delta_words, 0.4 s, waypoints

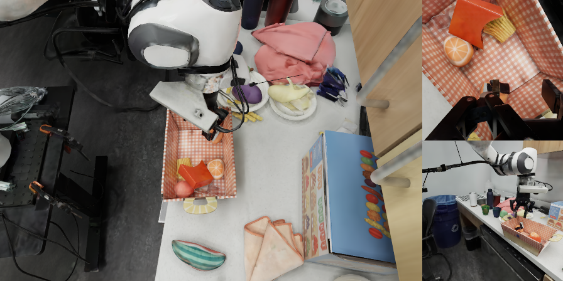R -24 602 360, -12 99 -4, -84 -8 54, 54. Camera 749, 2 89 46, 100 -2 0

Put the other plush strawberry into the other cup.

R left 4 down 28 near 134 ccw 17 tipleft 11 close 1
